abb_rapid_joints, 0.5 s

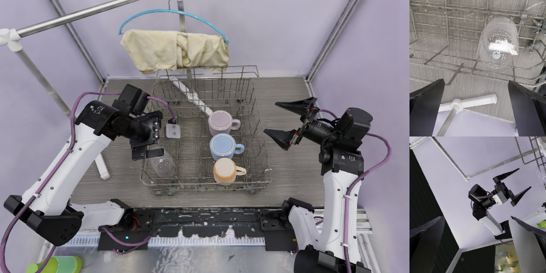R joints -20 47 50 -18 -72 100, 225 -201 367, 60 79 -8, -38 19 -91, 88. L joints -29 74 85 -79 9 57, 220 187 243, 24 -32 -92, -97 -8 -22, 88. Camera -112 -6 856, 50 1 -87, -1 -100 -1
T_ROB_R: MoveAbsJ [-20.4,47.0,49.8,-18.1,-72.3,99.8], vmax, fine, tool0;
T_ROB_R: g_MoveTo 88.3;
T_ROB_L: MoveAbsJ [-29.3,73.9,84.6,-79.2,9.3,57.1], vmax, fine, tool0;
T_ROB_L: g_MoveTo 88.3;

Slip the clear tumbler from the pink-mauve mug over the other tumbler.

T_ROB_R: g_MoveTo 88.6;
T_ROB_L: MoveAbsJ [-29.2,73.0,84.8,-78.0,9.6,57.7], vmax, fine, tool0;
